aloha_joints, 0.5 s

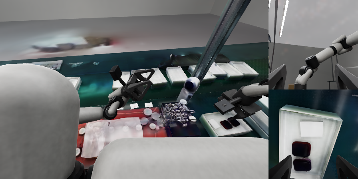R joints -103 91 -113 -115 -6 -5 -60, 298 -339 130, 1 -1 -100, 95 32 1, 56. L joints -33 56 -75 -117 88 -51 -78, 333 6 302, -18 -66 73, -97 26 0, 62. Torso joints 538. Base. Camera 63 59 519, 70 1 -72, 0 -100 -1
[-0.579, 0.983, -1.315, -2.044, 1.531, -0.898, -1.365, 0.69, -1.798, 1.587, -1.977, -2.000, -0.109, -0.080, -1.044, 0.62, 0.538, 0.000, 0.000, 0.000]

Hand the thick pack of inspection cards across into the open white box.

done
